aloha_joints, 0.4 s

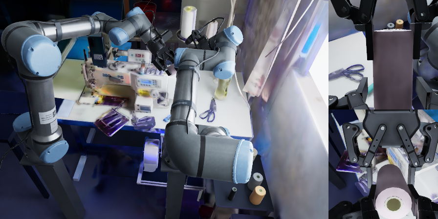R joints -96 -44 -129 -76 130 -59, 254 -316 536, 33 61 -72, 87 -49 -1, 42. L joints -128 -102 -91 -68 46 77, 269 -289 498, -36 -61 -71, -87 50 0, 64. Camera -722 -267 1242, 70 1 -71, 4 -100 2
[-2.238, -1.780, -1.595, -1.193, 0.797, 1.349, 0.73, -1.676, -0.773, -2.248, -1.330, 2.276, -1.038, 0.48]

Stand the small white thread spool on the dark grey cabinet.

[-2.231, -1.774, -1.591, -1.210, 0.796, 1.359, 0.82, -1.676, -0.773, -2.247, -1.330, 2.276, -1.038, 0.02]
